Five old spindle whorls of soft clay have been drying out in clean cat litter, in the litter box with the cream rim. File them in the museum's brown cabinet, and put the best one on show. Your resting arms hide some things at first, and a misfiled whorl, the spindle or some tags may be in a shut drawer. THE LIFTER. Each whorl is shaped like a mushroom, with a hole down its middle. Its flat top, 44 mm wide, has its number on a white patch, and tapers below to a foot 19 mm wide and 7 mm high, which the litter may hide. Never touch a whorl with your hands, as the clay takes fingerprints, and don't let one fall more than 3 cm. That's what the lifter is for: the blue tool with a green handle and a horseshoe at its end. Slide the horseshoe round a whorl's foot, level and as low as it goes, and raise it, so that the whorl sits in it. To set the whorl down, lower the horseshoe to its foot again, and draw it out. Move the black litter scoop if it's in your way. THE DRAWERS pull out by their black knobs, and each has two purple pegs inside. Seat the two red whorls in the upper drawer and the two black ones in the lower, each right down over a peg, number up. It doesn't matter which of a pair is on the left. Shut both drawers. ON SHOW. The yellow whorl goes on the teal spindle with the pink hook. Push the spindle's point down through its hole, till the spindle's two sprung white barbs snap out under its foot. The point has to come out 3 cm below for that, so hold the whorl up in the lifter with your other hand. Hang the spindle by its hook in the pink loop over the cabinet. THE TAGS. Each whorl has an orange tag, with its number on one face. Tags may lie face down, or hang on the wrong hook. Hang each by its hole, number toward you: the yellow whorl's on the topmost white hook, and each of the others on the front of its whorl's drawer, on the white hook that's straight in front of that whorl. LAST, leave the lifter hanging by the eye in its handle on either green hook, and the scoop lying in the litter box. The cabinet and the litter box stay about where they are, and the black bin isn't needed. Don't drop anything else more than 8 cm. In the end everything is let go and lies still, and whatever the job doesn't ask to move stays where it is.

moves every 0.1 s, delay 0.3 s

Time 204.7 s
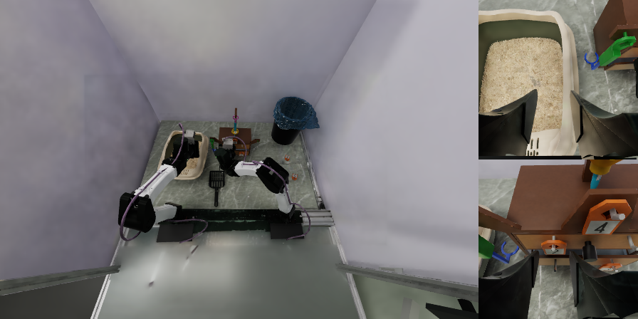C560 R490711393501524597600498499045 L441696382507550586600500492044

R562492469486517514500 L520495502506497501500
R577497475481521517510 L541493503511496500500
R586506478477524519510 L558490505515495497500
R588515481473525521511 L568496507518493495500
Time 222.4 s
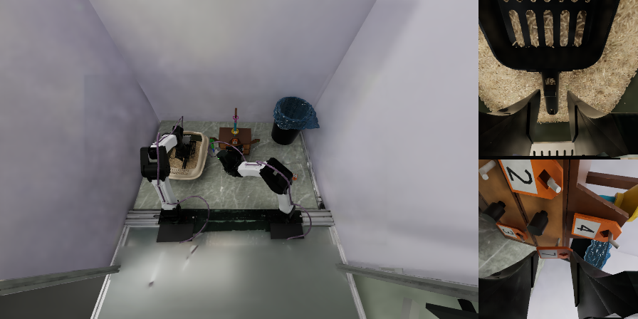C560 R511706392516530594502405530046 L419730383504598517600498492036

R501509502 L501429490500500501500
R502509502 L501444486
R501509501 L502456485
R501509501497499499490 L502472484
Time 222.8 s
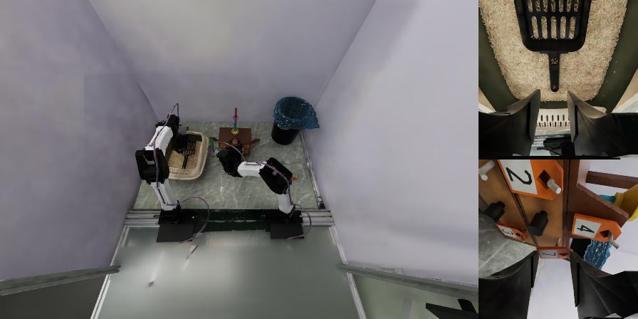C560 R511706393517530594502405530046 L419709387503597522600499492036

R501509501497499499490 L502481486
R501509501497499499490 L501485490
R501509501497499499490 L500486493
R501509501497499500490 L500486496
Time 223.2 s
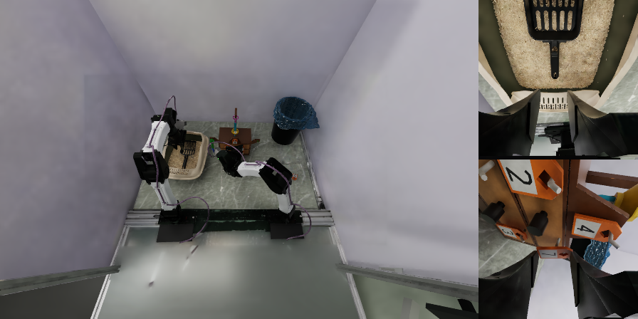C560 R511706393517530594502405530046 L419701385503598520600498492036

R501509501497499500490 L500487497
R501509501497499499490 L500488498503499501500
R501509501497499499490 L500491499
R501509501497499500490 L500496500
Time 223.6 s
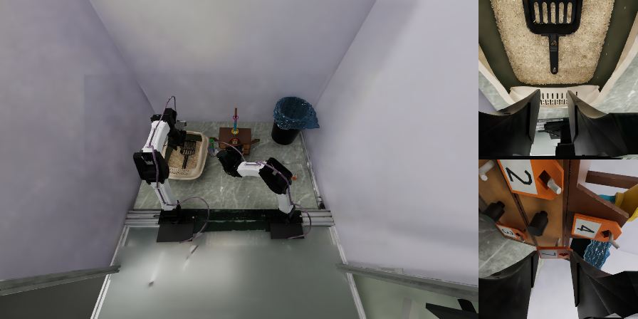C560 R511706393517530594502405530046 L419700383503598519600498492036

R501509501497499500490
R501509501497498500490 L501503501
R501509501497498500490 L501504501
R501509501497499500490 L501504501
